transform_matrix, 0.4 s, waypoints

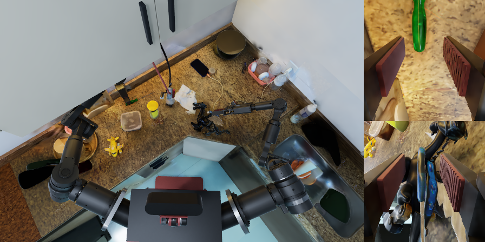R 478 -216 115, 4 87 -49, 56 -43 -71, 38. L 565 342 80, -1 1 -100, -87 -50 0, 43. Camera -2 -18 1294, 33 0 -94, 2 -100 0
right matrix: 0.826 0.562 0.041 0.478 0.249 -0.429 0.868 -0.216 0.506 -0.707 -0.494 0.115; gripper: 0.038
left matrix: 0.500 -0.866 -0.008 0.565 -0.866 -0.500 0.007 0.342 -0.010 0.003 -1.000 0.080; gripper: 0.043

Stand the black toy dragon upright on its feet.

right matrix: 0.828 0.560 0.039 0.476 0.249 -0.429 0.868 -0.199 0.503 -0.709 -0.494 0.102; gripper: 0.000
left matrix: 0.500 -0.866 -0.001 0.564 -0.866 -0.500 0.002 0.341 -0.002 0.000 -1.000 0.110; gripper: 0.044
